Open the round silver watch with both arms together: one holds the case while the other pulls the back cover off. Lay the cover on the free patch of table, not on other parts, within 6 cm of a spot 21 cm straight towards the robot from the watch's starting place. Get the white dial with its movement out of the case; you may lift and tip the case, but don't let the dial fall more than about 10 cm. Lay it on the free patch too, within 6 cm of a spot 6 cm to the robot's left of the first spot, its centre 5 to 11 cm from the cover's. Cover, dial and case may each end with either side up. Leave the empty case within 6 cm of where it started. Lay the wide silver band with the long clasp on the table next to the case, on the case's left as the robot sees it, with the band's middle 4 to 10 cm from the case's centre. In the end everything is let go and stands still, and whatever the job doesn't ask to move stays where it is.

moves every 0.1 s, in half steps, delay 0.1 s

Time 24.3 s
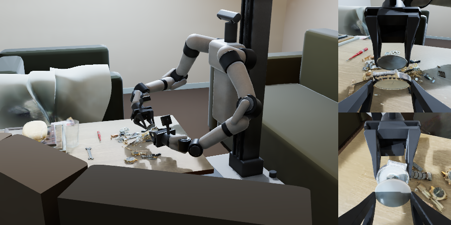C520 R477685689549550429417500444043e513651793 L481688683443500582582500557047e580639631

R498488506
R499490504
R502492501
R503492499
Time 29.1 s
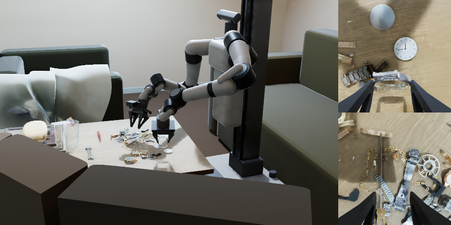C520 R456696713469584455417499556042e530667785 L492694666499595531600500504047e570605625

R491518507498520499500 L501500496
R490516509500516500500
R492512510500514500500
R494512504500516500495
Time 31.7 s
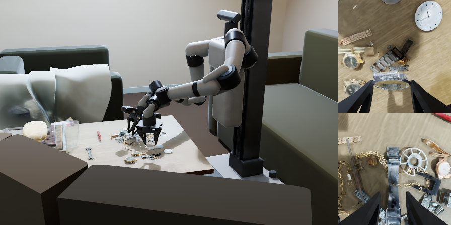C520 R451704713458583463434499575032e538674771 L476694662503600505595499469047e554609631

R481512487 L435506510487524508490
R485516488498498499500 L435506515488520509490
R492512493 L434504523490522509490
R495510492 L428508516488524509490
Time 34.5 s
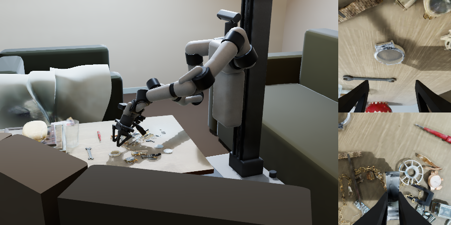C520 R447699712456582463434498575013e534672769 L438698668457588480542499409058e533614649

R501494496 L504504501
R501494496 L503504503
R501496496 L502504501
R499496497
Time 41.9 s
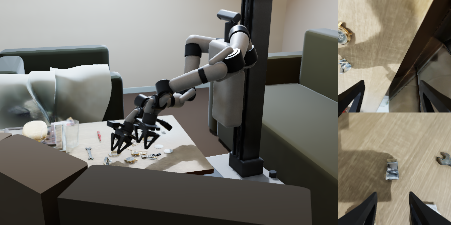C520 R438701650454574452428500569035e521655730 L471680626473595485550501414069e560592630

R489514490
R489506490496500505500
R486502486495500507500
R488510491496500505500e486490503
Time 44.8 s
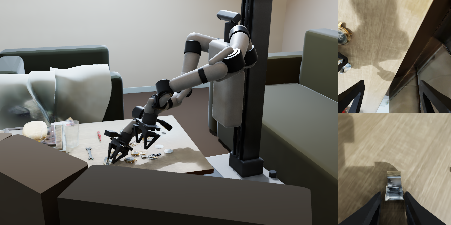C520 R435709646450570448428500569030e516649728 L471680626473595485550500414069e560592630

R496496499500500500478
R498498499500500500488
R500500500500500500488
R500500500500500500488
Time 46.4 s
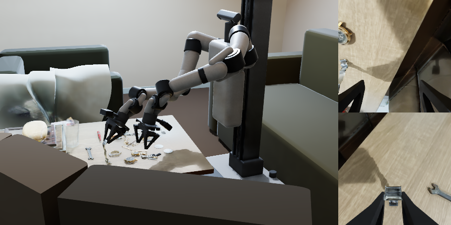C520 R431681643449568447428501569021e514646727 L471680626473595485550500414069e560592630

R502508507
R504510508
R503508503
R503508503
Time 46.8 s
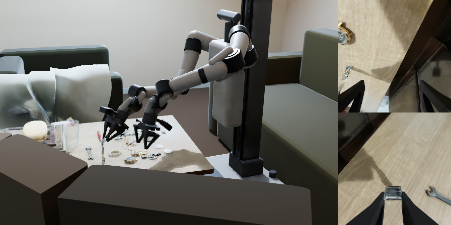C520 R431682644449568448428500570021e513645727 L471680626473595485550500414069e560592630

R503504503
R502504501
R502502501
hold
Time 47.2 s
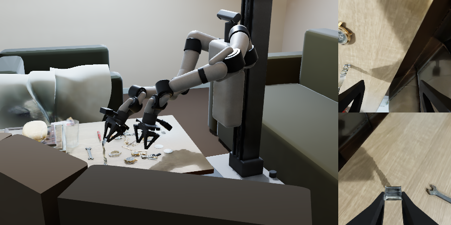C520 R431683644450569448428500570021e513645727 L471680626473595485550500414069e560592630

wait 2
R495492496
R491486490
R486484486
R484476479
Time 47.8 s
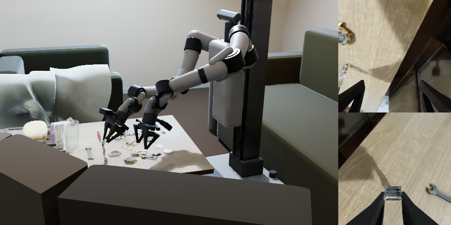C520 R431683644451571449428500570021e512643726 L471680626473595485550500414069e560592630

R485480482
R490486486
R501500498
R510508508
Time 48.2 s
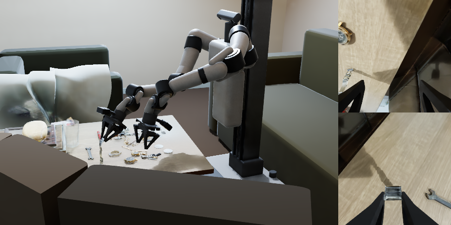C520 R429681642450570449429499570021e512642726 L471680626473595485550500414069e560592630

R522516523
R531534537
R536546547
R537548550
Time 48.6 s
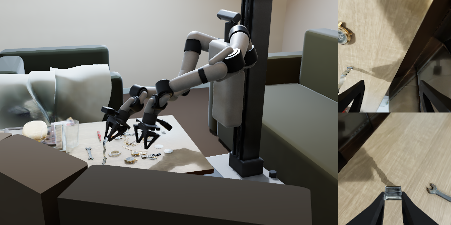C520 R434684647449568448428500569021e515650731 L471680626473595485550500414069e560592630

R537550550
R536554547
R523538530
R522540527
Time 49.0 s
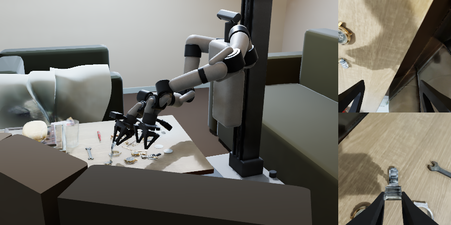C520 R441693655450569448428500570021e521660739 L471680626473595485550500414069e560592630

R526542529
R522534523
R516538521
R512526515
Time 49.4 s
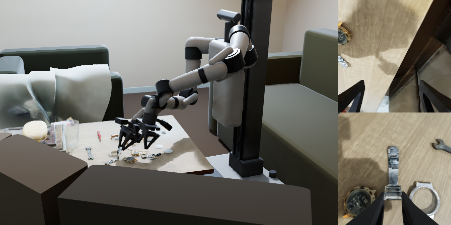C520 R445700660450570449428500570021e526665743 L471680626473595485550500414069e560592630

R513530517e528518510
R512528515e524514504
R514524509
R507508505
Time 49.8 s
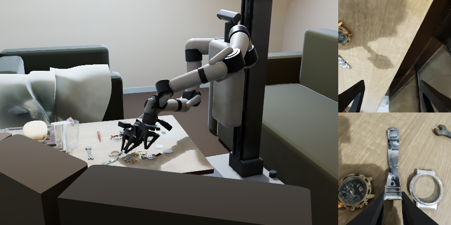C520 R448706663450571450429499570021e529667745 L471680626473595485550500414069e560592630

R505506504
R507512505
R503506503
R502500501
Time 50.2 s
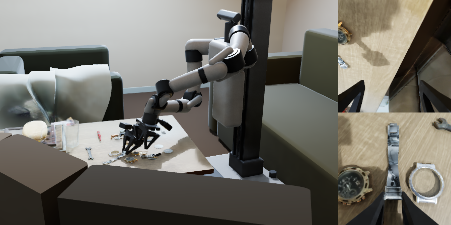C520 R449708664449570450429499570021e531668747 L471680626473595485550500414069e560592630

R504498501
R508502503
R508504503
R506502500
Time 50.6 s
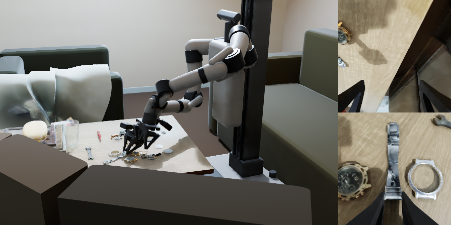C520 R450708666449570450429499570021e532669748 L471680626473595485550500414069e560592630

R503498499
R501496496
R500496494
R500496494
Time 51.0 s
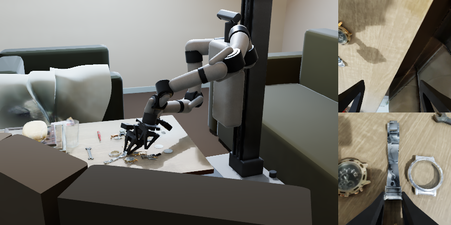C520 R450709666449570450429499570021e532669748 L471680626473595485550500414069e560592630

R502496494
R501498496
hold
hold
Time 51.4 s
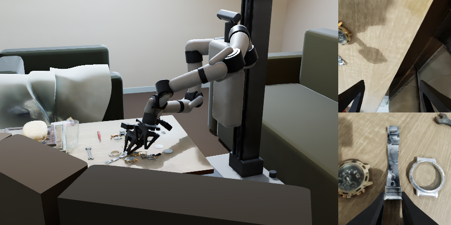C520 R450708665449569449428499570021e532669748 L471680626473595485550500414069e560592630

hold
hold
R500500500500500500514
R500500500500500500512
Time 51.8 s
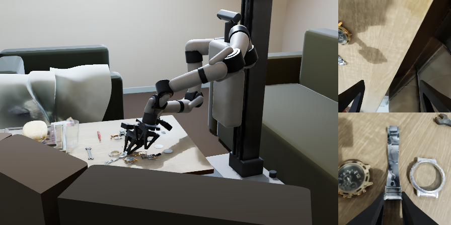C520 R450708665449569449428499570022e532669748 L471680626473595485550500414069e560592630

R500500500500500500510
hold
hold
hold
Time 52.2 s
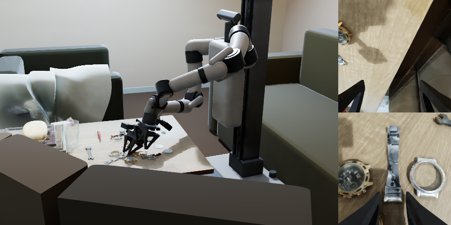C520 R450708665449569449428499570032e532669748 L471680626473595485550500414069e560592630

R503488503
R506476506
R508452507507500492513
R512440509516500485513
R501414503519500483525
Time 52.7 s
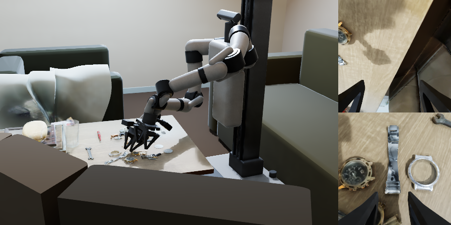C520 R453703668454576453428500570043e530668747 L471680626473595485550500414069e560592630

R496392494516500485519
R495428496509500493511
R492470497
R498504506
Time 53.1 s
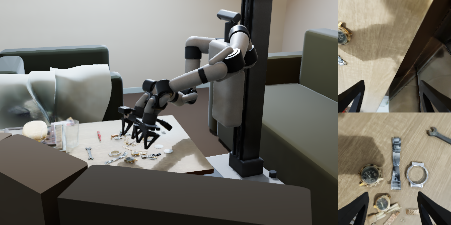C520 R452687666459581457427500569061e524662741 L471680626473595485550500414069e560592630

R502510507
R500506506
R500506506
R499504504
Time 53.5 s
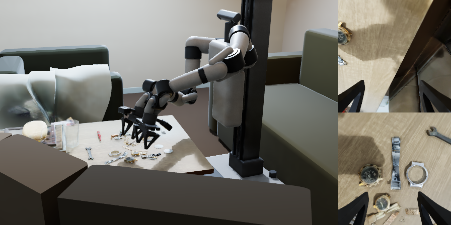C520 R452688666460581458427500569062e524662741 L471680626473595485550500414069e560592630

R499504504
hold
hold
hold
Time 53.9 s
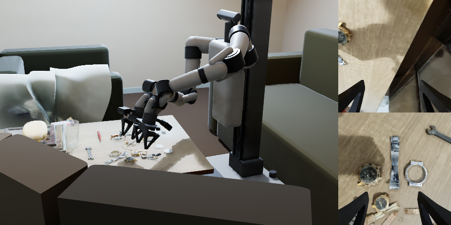C520 R452688667460581458428500569062e524662741 L471680626473595485550500414069e560592630

hold
hold
hold
hold
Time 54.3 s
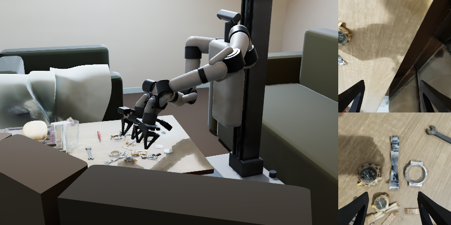C520 R452688667460581458428500569062e524662741 L471680626473595485550500414069e560592630

hold
hold
hold
hold
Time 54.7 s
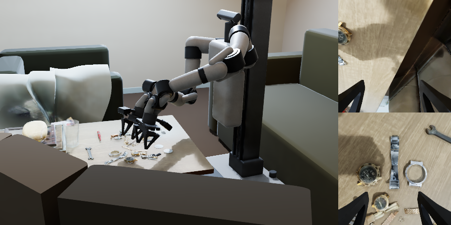C520 R452688667460581458428500569062e524662741 L471680626473595485550500414069e560592630

hold
hold
hold
hold
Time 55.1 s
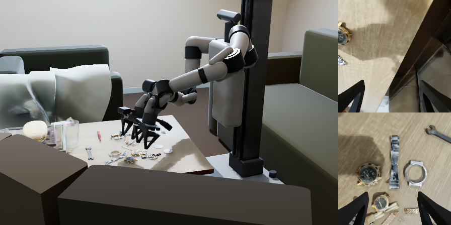C520 R452688667460581458428500569062e524662741 L471680626473595485550500414069e560592630

done
